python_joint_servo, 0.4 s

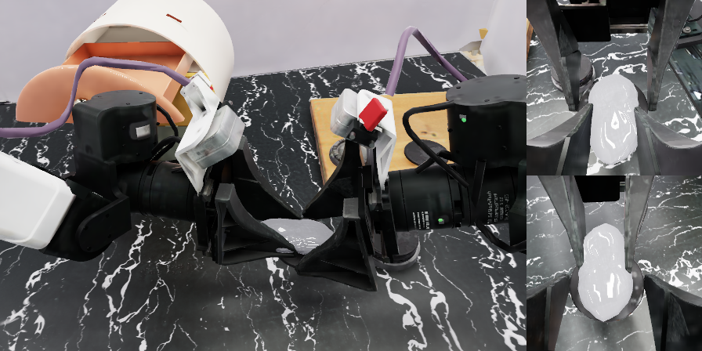R joints 33 68 17 32 -39 -11, 200 -51 110, 26 92 -28, 96 -28 -2, 69. L joints -35 100 37 45 68 17, 205 -27 115, -24 -96 -11, -97 24 -1, 36. Camera -49 4 433, 73 -3 -68, -10 -99 -6
right.servo_j([0.569, 1.190, 0.289, 0.550, -0.687, -0.194])
right.gripper.move(0.069)
left.servo_j([-0.617, 1.750, 0.650, 0.782, 1.187, 0.294])
left.gripper.move(0.036)

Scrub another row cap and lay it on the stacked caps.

right.servo_j([0.571, 1.187, 0.285, 0.550, -0.689, -0.191])
right.gripper.move(0.055)
left.servo_j([-0.625, 1.780, 0.670, 0.779, 1.187, 0.288])
left.gripper.move(0.024)
